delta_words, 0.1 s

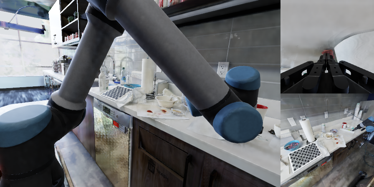R 399 257 488, 43 80 41, -70 0 72, 1. Camera 287, 1 22 98, 100 -4 0

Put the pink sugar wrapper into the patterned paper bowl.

R left 3 down 5 near 11 tipaway 0 close 1
